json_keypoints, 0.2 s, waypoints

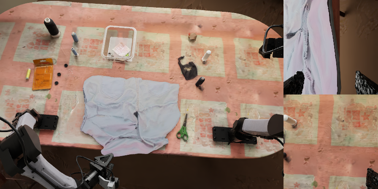R 273 -505 305, 44 2 -90, 2 -100 -2, 94. L -151 91 36, 67 -54 -52, -62 -1 -79, 60. Camera -168 -28 945, 34 1 -94, 7 -100 2
{"right": {"points": [220.0, -508.0, 412.1, 272.3, -448.5, 305.4, 274.0, -562.5, 303.6]}, "left": {"points": [-230.8, 155.6, 97.8, -175.7, 90.9, 4.1, -125.8, 91.8, 67.3]}}

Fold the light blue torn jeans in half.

{"right": {"points": [220.0, -508.0, 412.1, 272.2, -448.5, 305.5, 274.0, -562.5, 303.7]}, "left": {"points": [-229.2, 154.3, 95.5, -175.0, 88.8, 1.9, -124.7, 90.3, 64.2]}}
